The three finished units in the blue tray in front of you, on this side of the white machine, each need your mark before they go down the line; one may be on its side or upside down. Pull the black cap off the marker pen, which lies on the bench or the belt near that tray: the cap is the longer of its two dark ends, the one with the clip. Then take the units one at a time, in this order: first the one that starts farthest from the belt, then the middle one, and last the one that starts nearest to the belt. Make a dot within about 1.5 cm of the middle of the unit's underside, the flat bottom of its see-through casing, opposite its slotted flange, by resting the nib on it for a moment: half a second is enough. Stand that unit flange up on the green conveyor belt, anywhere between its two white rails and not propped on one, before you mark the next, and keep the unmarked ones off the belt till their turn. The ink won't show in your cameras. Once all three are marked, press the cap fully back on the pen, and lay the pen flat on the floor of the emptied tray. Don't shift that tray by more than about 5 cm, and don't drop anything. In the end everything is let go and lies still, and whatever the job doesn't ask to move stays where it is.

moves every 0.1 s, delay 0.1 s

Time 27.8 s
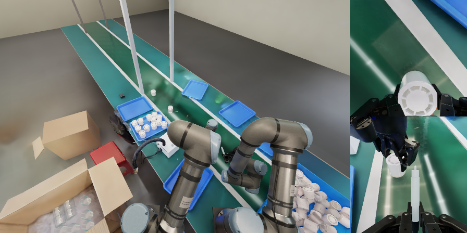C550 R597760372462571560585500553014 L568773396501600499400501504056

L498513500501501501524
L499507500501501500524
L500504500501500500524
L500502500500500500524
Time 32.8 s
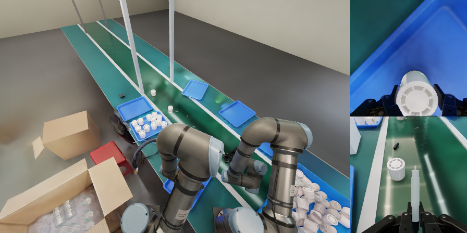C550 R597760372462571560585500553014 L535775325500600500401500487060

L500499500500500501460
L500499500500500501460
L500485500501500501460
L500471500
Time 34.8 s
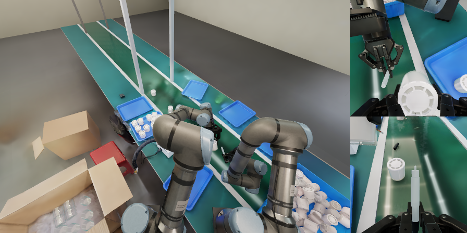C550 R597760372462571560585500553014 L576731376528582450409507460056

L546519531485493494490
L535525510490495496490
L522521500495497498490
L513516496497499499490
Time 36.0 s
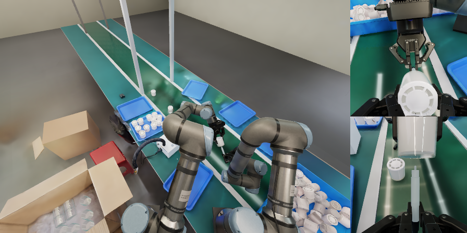C550 R597760372462571560585500553014 L590738385537570440412506452056

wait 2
L500502498
L501505495
L502507493
L502507492
L503507492
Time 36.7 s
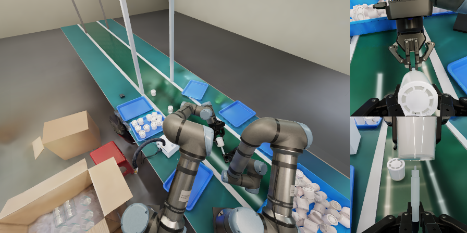C550 R597760372462571560585500553014 L590739385537570440412506453056

L503506493
L503504495
L502502496
L501501497
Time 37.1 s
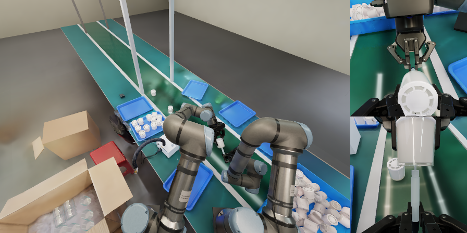C550 R597760372463571560585500553014 L591740383537571440412506452056

L501501497
L501500498
L501500498
L501500498
L501500498
L501500498
L501500498
L501500498
L501500498
L501500498
L501500498
L501500498
L497491505
L492482513
L491475529506498504490
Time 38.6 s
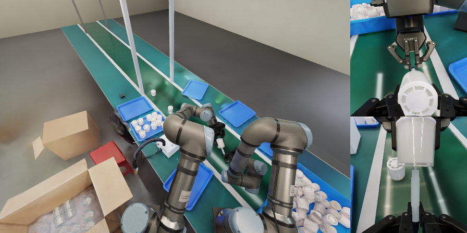C550 R597760372463571560585500553014 L591740383538570440412506452056

L490469544512497508490
L503487550523494516490
L515507551531492522490
L525535547536491525490
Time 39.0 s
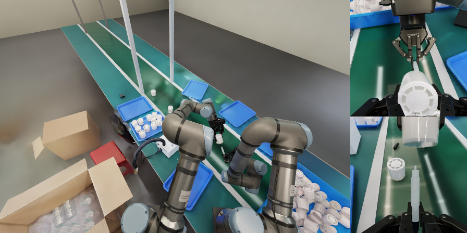C550 R597760372462571560585500553014 L589736392534578447413504451056

L531556543538490526490
L531574539537490524490
L530585534534490523490
L526586529530492519490
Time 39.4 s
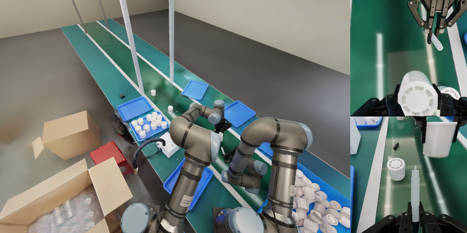C550 R597760372462571560585500553014 L595748402517595474416500446056

L523585524525493517490
L516570517518495512490
L510556511511497507490
L505541506506498504490
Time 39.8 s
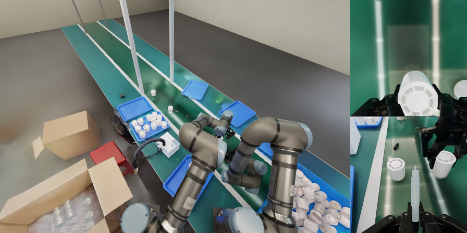C550 R597760372462571560585500553014 L600768408503600496419500441056

L503530503503499502490
L501520501502499501524
L501513501501500501524
L500507500501500500524
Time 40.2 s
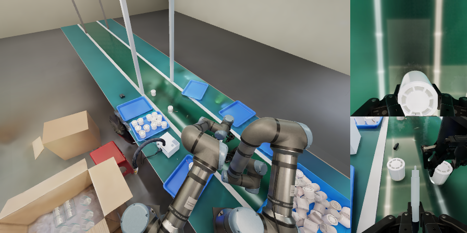C550 R597760372462571560585500553014 L601776410500600499420500440056

L500504500500500500524
L500501500500500500524
L500501500500500500510
hold
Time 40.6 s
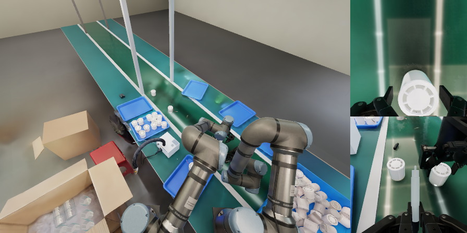C550 R597760372462571560585500553014 L601777410500600500420500440080

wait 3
L500485500500500500507
L500470500500500500507
L492448493500501500507
L484428486500502500507
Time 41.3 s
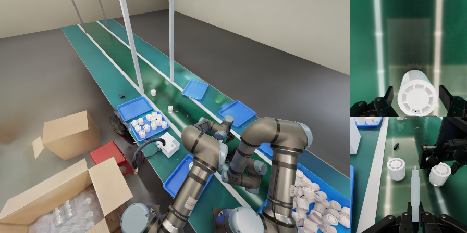C550 R597760372462571560585500553014 L601775409500600500420500440081

L464436469500504500505
L445448454500506500500
L431466442500507500500
L421479434501509500500
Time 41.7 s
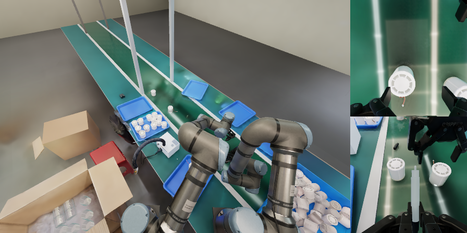C550 R597760372462571560585500553014 L594761403500600499418499442087

L416487429501509500500
L414491427501510500500
L413493426500510500500
L413494426500510500500
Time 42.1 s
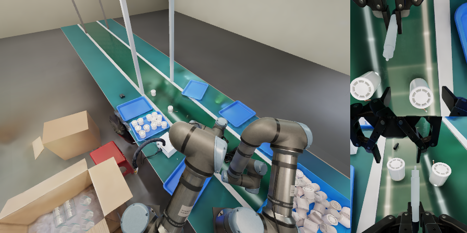C550 R597760372462571560585500553014 L575757386500600500414500449087

L412495426500510500500
L413495426500509500500
L414498427500509500500
L416501428500509499500
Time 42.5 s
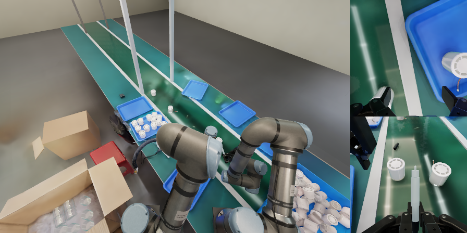C550 R597760372462571560585500553014 L555757367499600499410499456087

L436514445501507499500
L455526461501505499500
L474524477
L487518488
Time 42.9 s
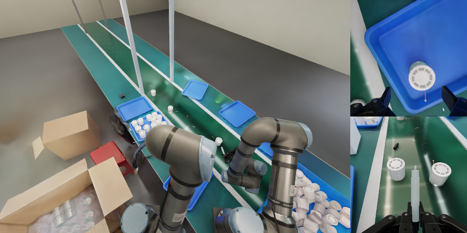C550 R597760372462571560585500553014 L539759353500600500408500461087

L493511494
L497505497
L498502499
hold
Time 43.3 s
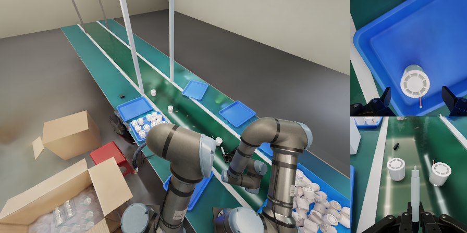C550 R597760372462571560585500553014 L536763351500600500407500462087

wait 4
L501510500
L502520499
L502529499
L502534500
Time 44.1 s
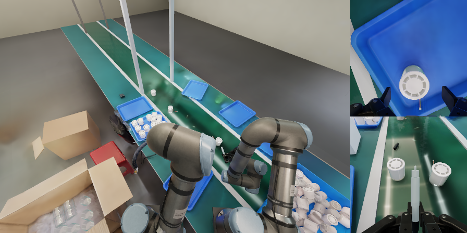C550 R597760372462571560585500553014 L536765350500600500407500462087

L502531500
L501527500
L501519500
L501512500
